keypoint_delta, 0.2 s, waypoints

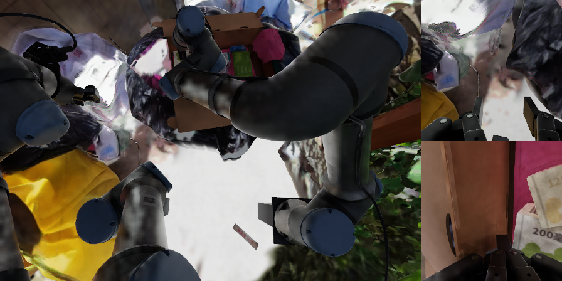R -149 674 601, -28 84 47, 9 50 -86, 0. L -400 542 284, -4 97 26, 99 -1 16, 46. Camera 1201, -2 96 27, 100 2 0

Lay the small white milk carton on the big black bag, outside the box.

R501501498501501497501501497 L500500500504500501496501499
